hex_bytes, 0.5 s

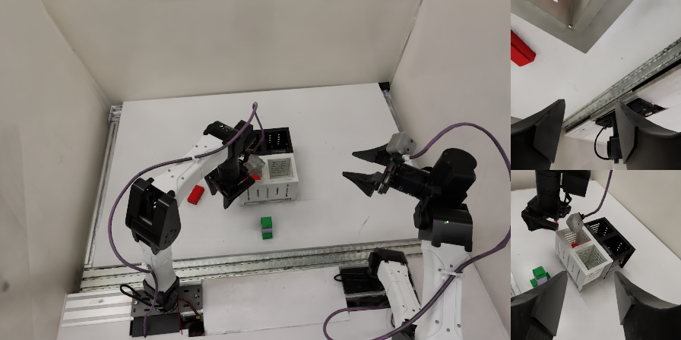R 209 602 389, -85 7 53, 50 -22 84, 51. L -117 823 422, -3 100 -4, 68 -1 -73, 57. Camera 966, -2 85 53, 100 2 0

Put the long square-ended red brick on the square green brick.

8008008008008008006527C64B48B47F380E54447E
